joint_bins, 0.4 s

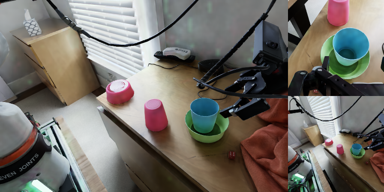R joints -35 37 0 -95 20 91 19, 458 -207 115, -33 63 -70, 88 47 0, 88. Camera 124 -398 450, 38 69 -62, 79 -59 -16

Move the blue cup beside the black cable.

128 127 129 122 128 133 128 255
